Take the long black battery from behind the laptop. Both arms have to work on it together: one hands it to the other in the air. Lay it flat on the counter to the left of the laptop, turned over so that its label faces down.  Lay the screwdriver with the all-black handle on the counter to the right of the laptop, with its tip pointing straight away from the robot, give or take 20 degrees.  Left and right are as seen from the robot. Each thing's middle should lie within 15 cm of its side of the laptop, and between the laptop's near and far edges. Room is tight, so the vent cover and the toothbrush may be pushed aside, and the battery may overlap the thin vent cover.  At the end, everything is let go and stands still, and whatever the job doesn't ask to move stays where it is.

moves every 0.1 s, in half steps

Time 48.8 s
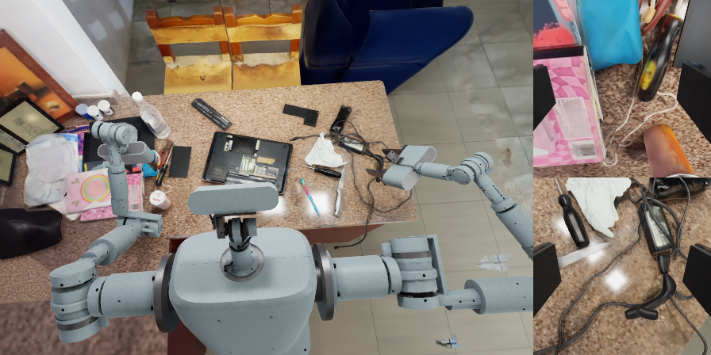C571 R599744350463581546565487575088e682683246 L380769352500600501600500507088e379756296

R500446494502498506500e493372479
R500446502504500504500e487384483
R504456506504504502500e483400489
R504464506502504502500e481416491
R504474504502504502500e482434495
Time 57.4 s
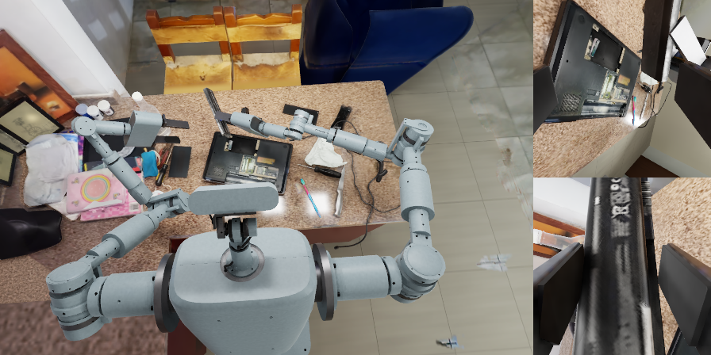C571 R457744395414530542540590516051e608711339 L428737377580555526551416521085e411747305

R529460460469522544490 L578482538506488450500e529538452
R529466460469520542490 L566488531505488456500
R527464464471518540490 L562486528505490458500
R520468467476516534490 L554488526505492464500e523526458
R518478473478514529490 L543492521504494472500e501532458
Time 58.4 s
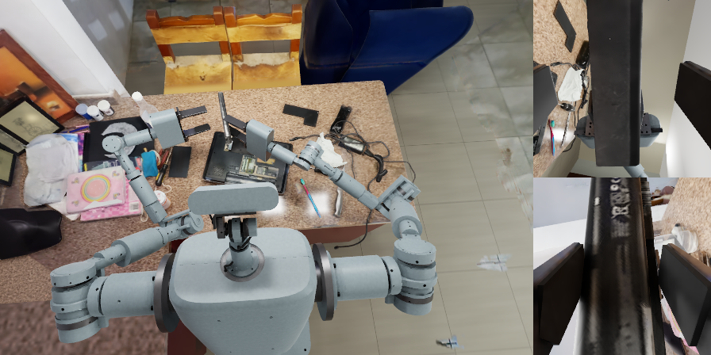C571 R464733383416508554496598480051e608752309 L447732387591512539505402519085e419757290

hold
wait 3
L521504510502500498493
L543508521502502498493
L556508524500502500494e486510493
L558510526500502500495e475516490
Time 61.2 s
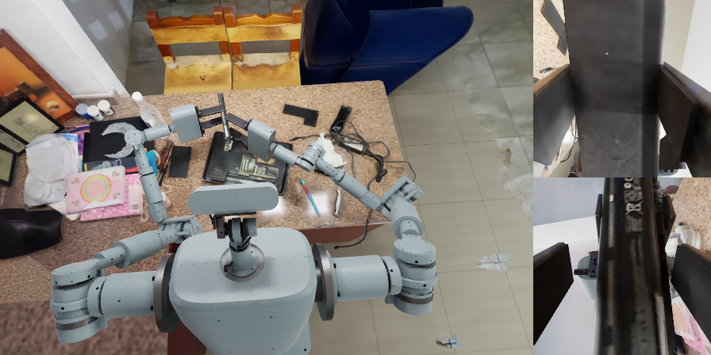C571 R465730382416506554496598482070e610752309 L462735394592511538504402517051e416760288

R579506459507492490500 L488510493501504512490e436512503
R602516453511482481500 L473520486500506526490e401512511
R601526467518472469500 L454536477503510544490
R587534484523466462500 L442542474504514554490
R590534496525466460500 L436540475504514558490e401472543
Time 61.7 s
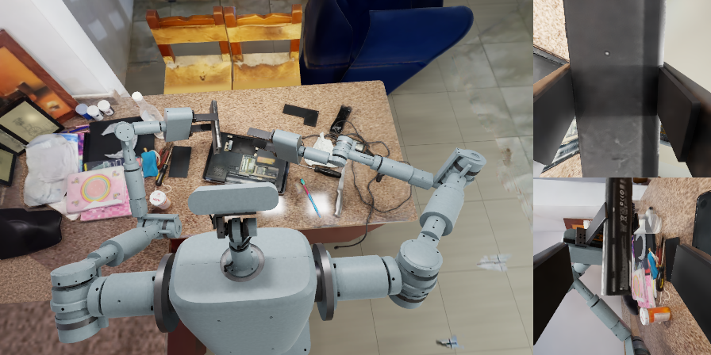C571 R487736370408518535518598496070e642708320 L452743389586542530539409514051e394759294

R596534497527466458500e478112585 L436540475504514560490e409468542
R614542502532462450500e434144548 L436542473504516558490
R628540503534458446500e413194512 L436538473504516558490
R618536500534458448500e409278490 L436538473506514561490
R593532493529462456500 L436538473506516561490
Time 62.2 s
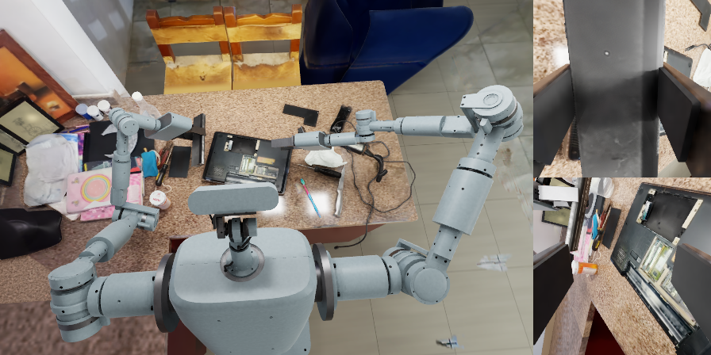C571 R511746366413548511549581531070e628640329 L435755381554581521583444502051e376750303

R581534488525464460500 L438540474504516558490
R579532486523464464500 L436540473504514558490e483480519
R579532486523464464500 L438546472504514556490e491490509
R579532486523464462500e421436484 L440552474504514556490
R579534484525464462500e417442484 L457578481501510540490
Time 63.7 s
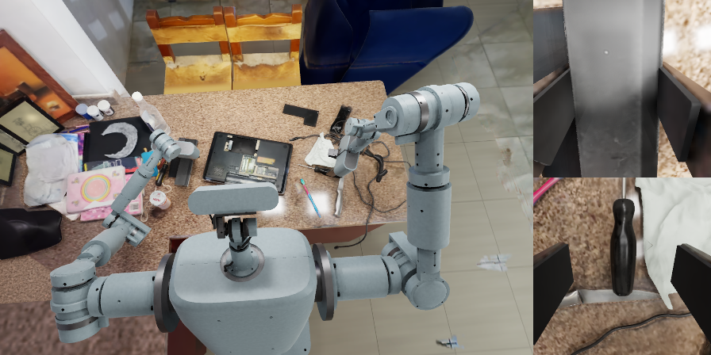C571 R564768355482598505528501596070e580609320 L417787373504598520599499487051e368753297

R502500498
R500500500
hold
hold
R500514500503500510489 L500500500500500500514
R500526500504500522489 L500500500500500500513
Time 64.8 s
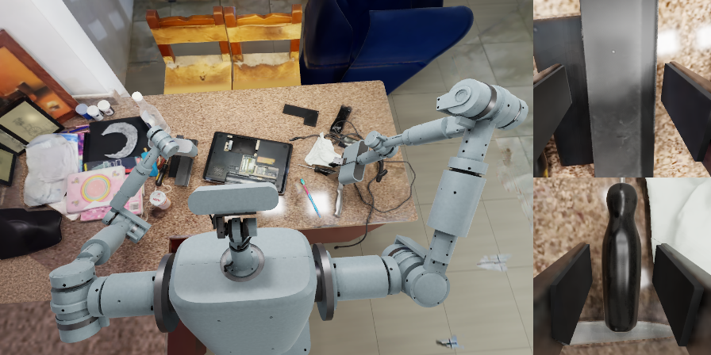C571 R565784355460591512528500596043e617627328 L416779372502598520599500487065e369751300

R500532496 L508412505e535476539
R500518498500500500460 L506432504e536484529
R500504498500500500460 L508454505
R500500500500500500467 L504478502
R500500500500500500467 L502494502
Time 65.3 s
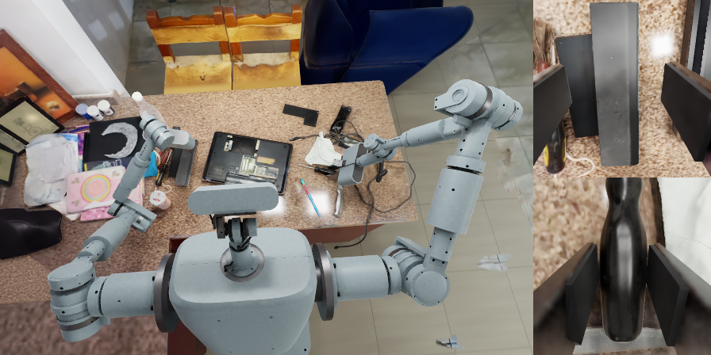C571 R566787355459591512528500596033e618631330 L417766373503598521599500486065e375747307

R500500500500500500467
hold
hold
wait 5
R500472500
R500442500
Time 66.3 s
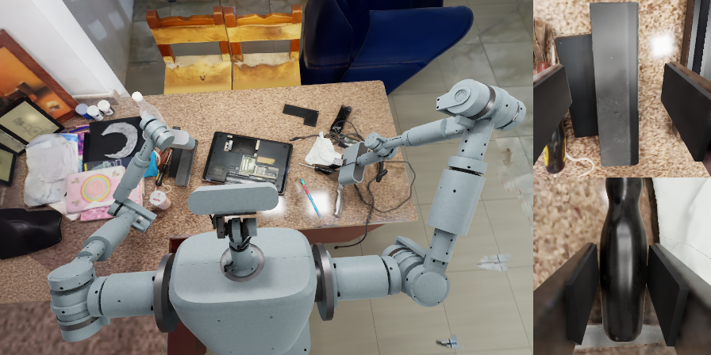C571 R565783355459590512528500596033e617628328 L417766373503598521599500486065e375747307

R486430505502516500490
R472428506502532500490
R458456501500546500490
R452488501500554500490
R448500498500554500490
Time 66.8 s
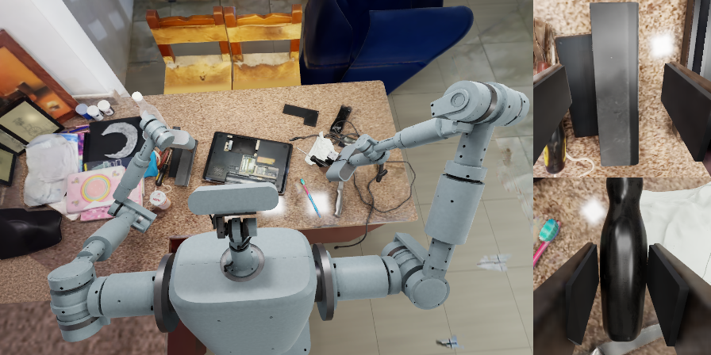C571 R557771357467590528563499577033e605616324 L417766373503598521599500486065e375747307

R446502496498556500490
R446500498498556500490
R446500494498554500490e458522523
R446500496500554500490e466530526
R444502494500558502490
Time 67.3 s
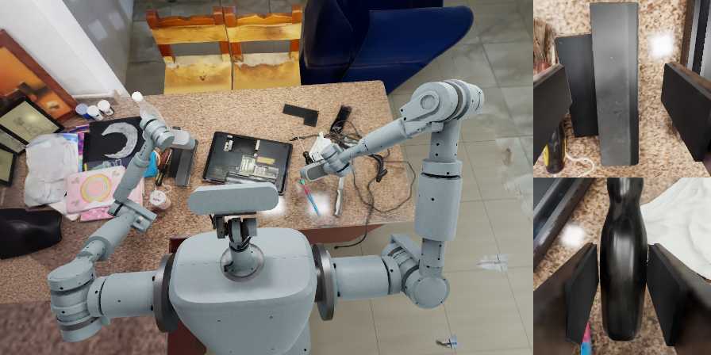C571 R543771356487590541595500532033e590620329 L417766373503598521599500486065e375747307

R444502496500554500490
R446502496498554500490
R454504497500544502490
R462508497500536500490e467536520
R476520496498518500490e488542525
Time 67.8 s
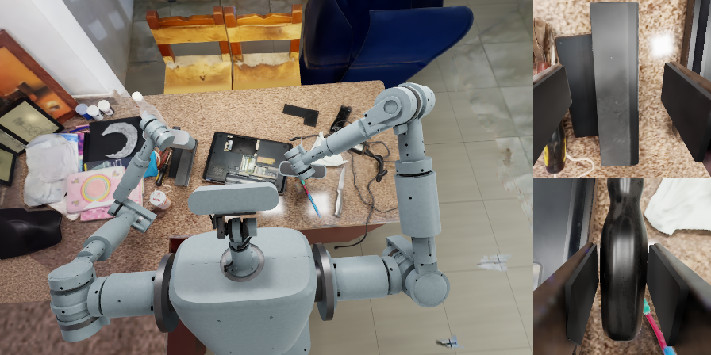C571 R532773356504590542600500490033e574627333 L417766373503598521599500486065e375747307

R488532497498506502490
R498520500
R500506500
hold
hold
R504516504
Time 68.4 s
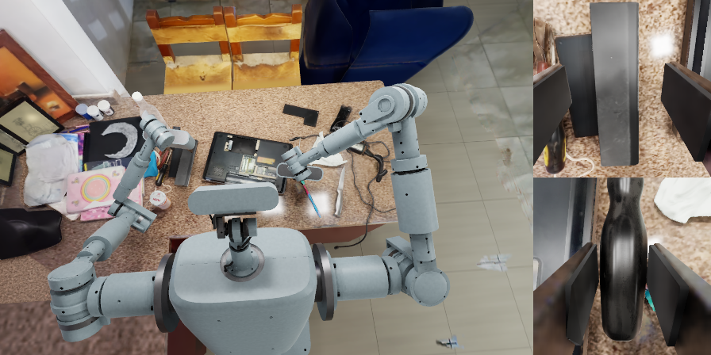C571 R531776355504591541599501488033e573631336 L417766373503598521599500486065e375747307

R509532511
R507536509
R506536502e510548525
R502530500e516546523
R500524498
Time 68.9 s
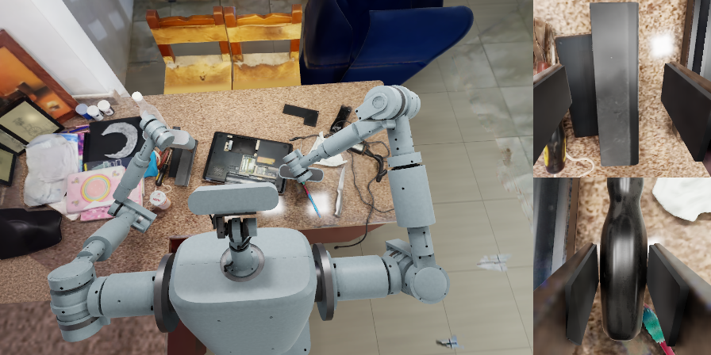C571 R533785357505591541599500488033e575640340 L417766373503598521599500486065e375747307

R500512498
hold
hold
hold
R500500500502500500514
R500500500502500500508
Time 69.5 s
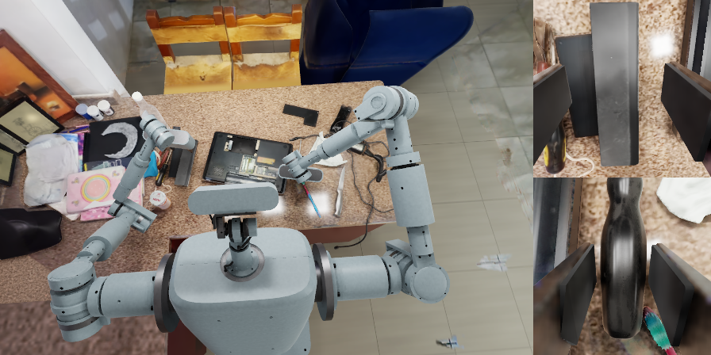C571 R533786358505590543599501488041e575641341 L417766373503598521599500486065e375747307

hold
hold
hold
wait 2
R500468500
R500434500
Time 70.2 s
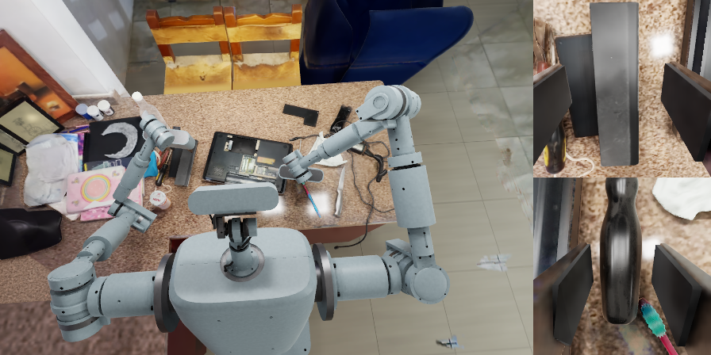C571 R533782357505591542599500487042e576638339 L417766373503598521599500486065e375747307

R500416502500500500512
R498406502500500500512
R500426506502502500509
R500452506502500500506e525472482
R500478502e517490493
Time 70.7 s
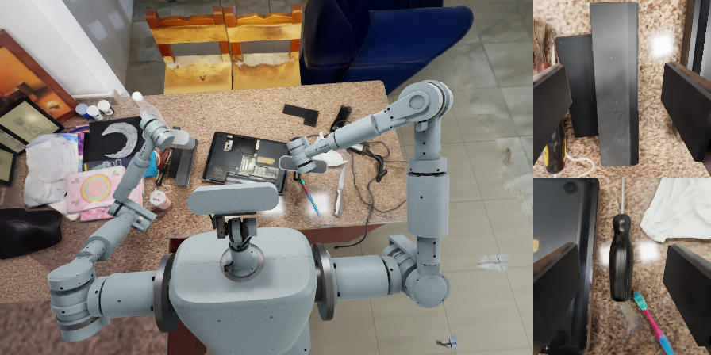C571 R533764358505591542599500488059e582625332 L417766373503598521599500486065e375747307

R500494500
hold
hold
hold
hold
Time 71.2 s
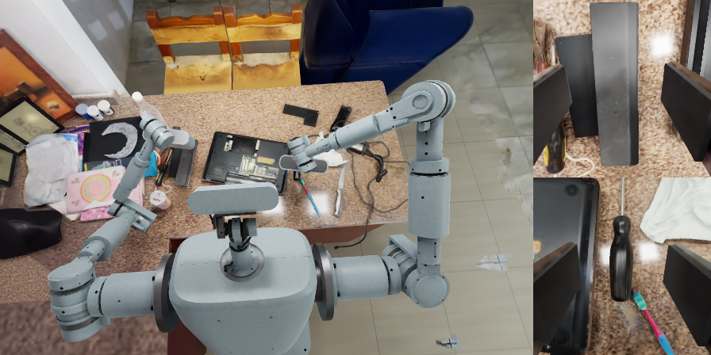C571 R533764358505591542599500488059e583624332 L417766373503598521599500486065e375747307

hold
hold
hold
hold
hold
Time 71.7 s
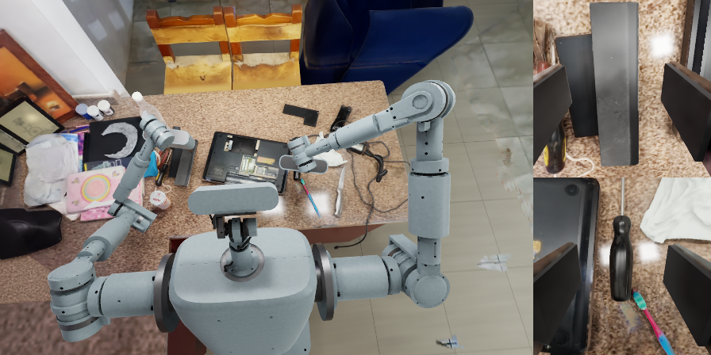C571 R533764358505591542599500488059e583624332 L417766373503598521599500486065e375747307

hold
hold
hold
hold
hold
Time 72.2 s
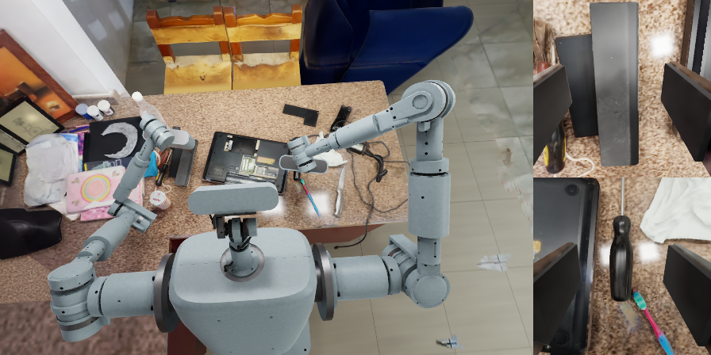C571 R533764358505591542599500488059e583624332 L417766373503598521599500486065e375747307

done
